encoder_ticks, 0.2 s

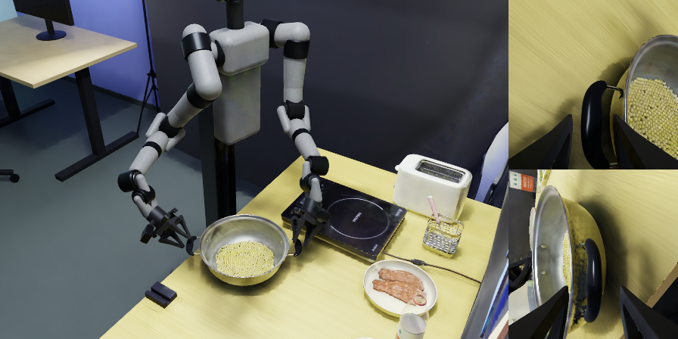R joints 43 17 62 -107 66 71 -35, 259 -425 83, 83 27 -48, -37 -38 -85, 43. L joints 0 -8 -28 -80 7 45 -21, 511 -166 86, 30 -73 -62, -61 -64 46, 35. Torso joints 720. Base. Camera 1219 -1015 1107, -61 56 -56, 68 73 0
2539,2240,2754,826,2796,2853,1648,43,2048,1959,1725,1141,2122,2556,1807,35,720,0,0,2048

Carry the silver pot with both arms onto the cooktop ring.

2529,2238,2739,835,2789,2845,1653,44,2041,1941,1731,1178,2110,2537,1803,35,720,0,0,2048
